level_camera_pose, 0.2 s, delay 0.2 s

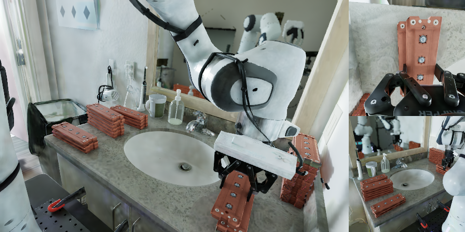R 189 331 353, -2 100 1, -86 -2 50, 61. Camera 401, 4 38 92, 99 -11 0
R547583338498600501414498550061

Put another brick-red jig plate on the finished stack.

R551586338500600500413500549021
